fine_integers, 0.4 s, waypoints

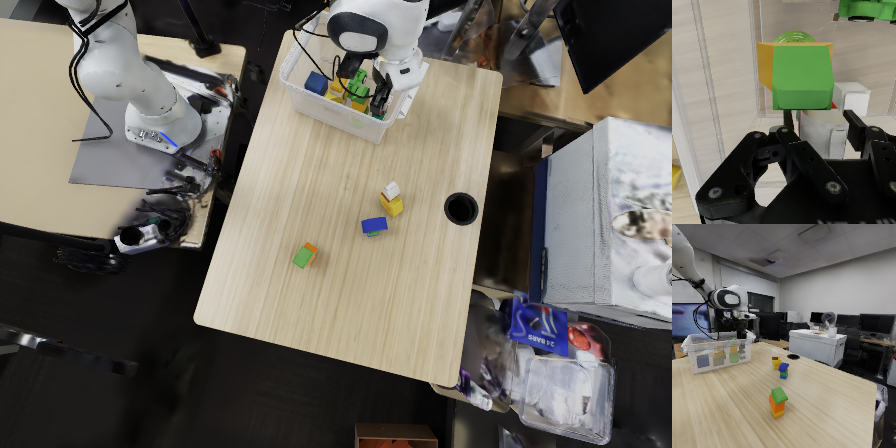R 590 56 89, 0 0 -100, 31 95 0, 51. Camera 531 -458 876, -3 22 -98, 99 12 0
59008,5627,8915,-4850,-31007,54,5110

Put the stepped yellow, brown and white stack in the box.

59368,4276,17278,-5290,-30967,132,5086
